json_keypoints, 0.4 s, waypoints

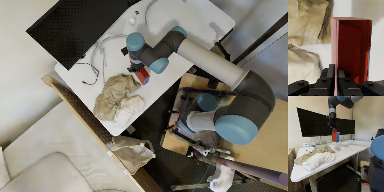R 439 -52 273, -1 -2 -100, -63 -78 2, 3. Camera 296 306 1138, 7 -24 -97, -95 -30 0
{"arm": {"points": [441.0, -49.6, 393.3, 446.5, -42.7, 273.0, 432.2, -60.5, 273.5]}}

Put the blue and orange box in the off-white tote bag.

{"arm": {"points": [446.4, 85.0, 393.1, 447.9, 88.5, 272.8, 439.2, 70.0, 273.8]}}
